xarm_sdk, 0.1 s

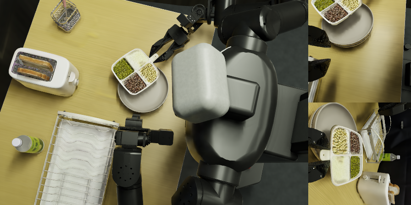R 267 -230 86, 57 73 -37, 79 -61 0, 22. L 258 55 157, 5 -28 -96, -15 95 -28, 23. Camera 157 181 1353, 5 -18 -98, -97 -25 0
right.set_servo_cartesian([267.3, -229.7, 86.3, 179.6, -68.2, 52.7])
right.set_gripper_position(206)
left.set_servo_cartesian([257.6, 54.6, 156.6, -163.6, 0.3, -170.7])
left.set_gripper_position(216)

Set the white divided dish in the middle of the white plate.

right.set_servo_cartesian([259.6, -219.9, 87.4, 179.4, -68.4, 52.8])
right.set_gripper_position(0)
left.set_servo_cartesian([257.5, 54.4, 156.6, -163.5, 0.3, -170.7])
left.set_gripper_position(222)
